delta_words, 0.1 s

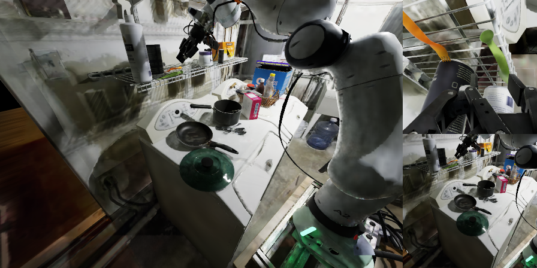R -104 100 785, -62 77 -15, 46 21 -86, 43. Camera 478, 1 58 81, 100 -2 0

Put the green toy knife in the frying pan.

R left 22 down 23 near 22 ccw 6 open 1
